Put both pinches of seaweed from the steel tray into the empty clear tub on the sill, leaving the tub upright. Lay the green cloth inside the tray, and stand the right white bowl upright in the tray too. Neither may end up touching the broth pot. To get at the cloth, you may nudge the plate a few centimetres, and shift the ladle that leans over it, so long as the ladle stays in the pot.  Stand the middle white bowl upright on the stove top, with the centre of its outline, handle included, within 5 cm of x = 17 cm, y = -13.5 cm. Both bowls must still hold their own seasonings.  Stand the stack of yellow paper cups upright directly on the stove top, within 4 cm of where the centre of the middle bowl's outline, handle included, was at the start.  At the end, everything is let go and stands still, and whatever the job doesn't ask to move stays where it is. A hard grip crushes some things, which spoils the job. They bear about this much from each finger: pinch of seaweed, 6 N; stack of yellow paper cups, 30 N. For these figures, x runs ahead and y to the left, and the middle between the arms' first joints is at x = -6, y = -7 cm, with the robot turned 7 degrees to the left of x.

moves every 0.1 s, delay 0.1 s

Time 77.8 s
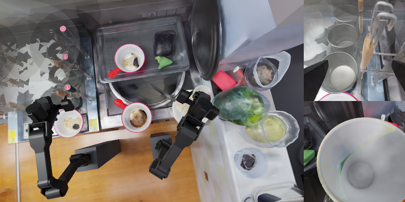C581 R552702295536561571589500455076 L377725290483565574598501521086

R430525547498473501500
R422526540498472500500
R415528531498472500500
R410528521498472500500
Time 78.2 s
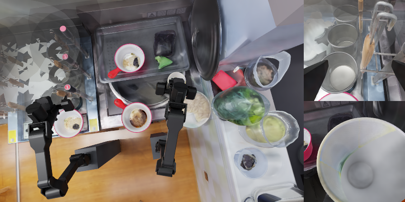C581 R523712312506563577600500492076 L377725290483565574598501521086

R406530511498472500500
R405529500499472500500
R406530489498472500500
R409530478498473499500
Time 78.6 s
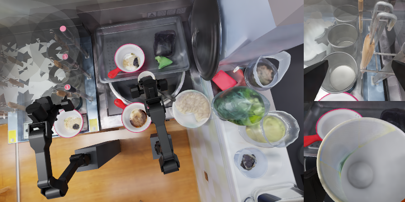C581 R481726313473565571593500536076 L377725290483565574598501521086

R413529469498474499500
R419527461499474499500
R428527456499476499500
R435526452499477499500
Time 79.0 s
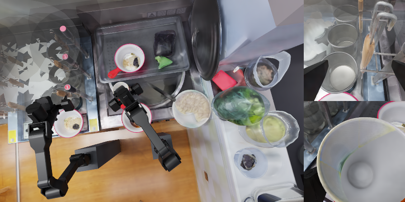C581 R449737298450567555575500567076 L377725290483565574598501521086

R444524450499479499500
R453522450499481499500
R460520452499483499500
R468518456499485499500
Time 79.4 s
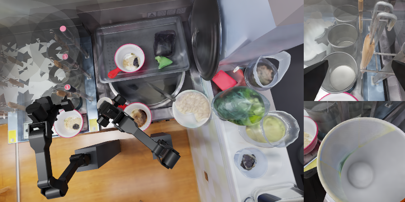C581 R432745280439568541556500583076 L377725290483565574598501521086

R476514462500488499500
R482511468500490500500
R488508477500493500500
R493505487500496500500
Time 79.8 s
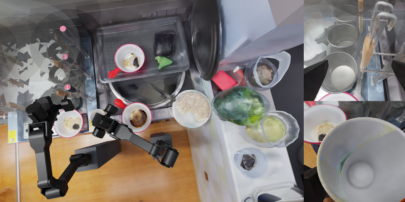C581 R423750266434569530542500591076 L377725290483565574598501521086

R497503495
hold
hold
hold
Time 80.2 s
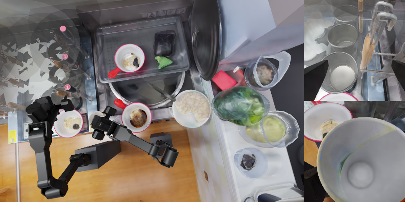C581 R422751264433569529540500592076 L377725290483565574598501521086

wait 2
R499507500
R497524501
R497543501
R499552501
R503548499
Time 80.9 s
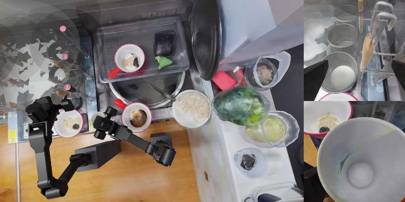C581 R422765264433569529540500592076 L377725290483565574598501521086

R504532498
R502513499
R500502500
hold
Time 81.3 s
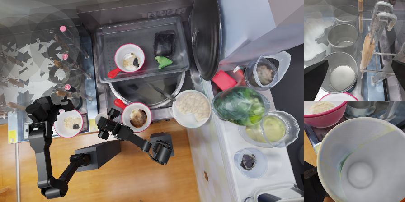C581 R423773263433568529540500592076 L377725290483565574598501521086

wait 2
R500500500499500499514
R500500500499500499510
R505494497500500500506
R511489495
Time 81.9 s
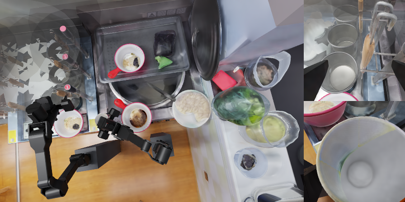C581 R423773263434569528540500592086 L377725290483565574598501521086

R521479491
R529472487
R533468485
R533469485
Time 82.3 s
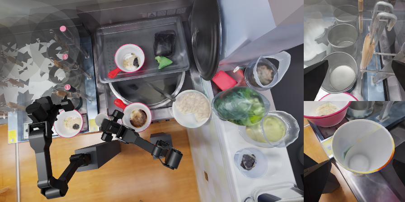C581 R432763259433569529539500592085 L377725290483565574598501521086

R526476488
R518483492
R509492496
R502497498
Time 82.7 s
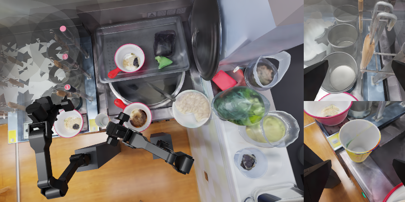C581 R440755255433569529540500592085 L377725290483565574598501521086

hold
hold
hold
hold
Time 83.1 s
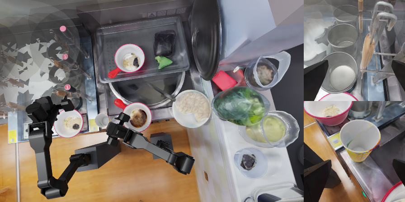C581 R441754255433569529539500592085 L377725290483565574598501521086

hold
hold
hold
hold
